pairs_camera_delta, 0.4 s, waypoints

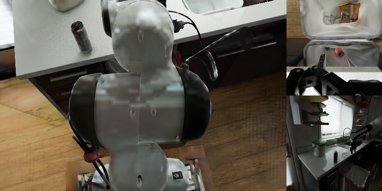R 23 -196 919, 6 51 86, -97 24 -8, 84. Camera 855, 0 -41 -91

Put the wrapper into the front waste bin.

position x=-78 y=-110 z=+59 rotation rx=+5.6 ry=-3.5 rz=+0.4
